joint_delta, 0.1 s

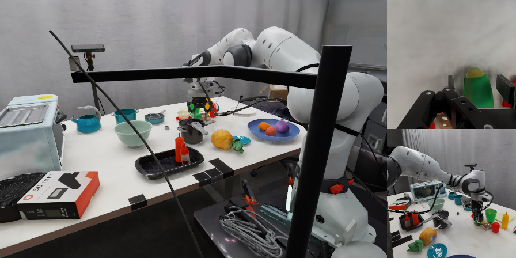R joints -3 64 -5 -52 5 115 22, 779 -73 27, -3 0 -100, 48 88 -2, 62. Camera -338 570 485, 82 -44 -38, -48 -88 0

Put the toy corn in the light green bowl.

R497513502512503518498499
